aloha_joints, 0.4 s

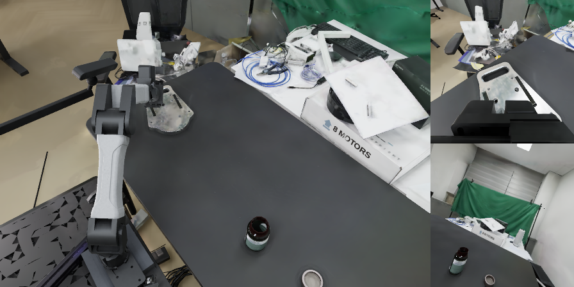R joints 49 145 108 -4 0 0, 404 473 45, 49 57 -66, 76 -65 0, 0. Camera 28 -381 862, 40 51 -76, 79 -62 0
[0.863, 2.537, 1.886, -0.072, -0.002, 0.001, 0.00]

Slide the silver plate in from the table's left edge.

[0.898, 2.660, 2.092, 0.077, -0.012, -0.009, 0.00]
